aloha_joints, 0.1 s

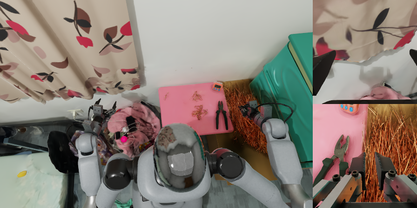R joints -132 40 94 120 62 -41 -18, 342 -492 124, 68 9 -73, 10 -99 -3, 15. L joints 98 -62 -69 -135 -39 34 23, 413 326 212, 92 -27 -29, -27 -96 4, 98. Camera -35 52 1177, 38 -1 -92, -7 -100 -2
[1.709, -1.090, -1.213, -2.362, -0.685, 0.599, 0.397, 1.00, -2.306, 0.704, 1.636, 2.103, 1.084, -0.720, -0.307, 0.15]

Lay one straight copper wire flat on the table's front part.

[1.709, -1.090, -1.213, -2.362, -0.685, 0.599, 0.397, 1.00, -2.285, 0.566, 1.494, 2.042, 1.244, -0.720, -0.040, 0.13]
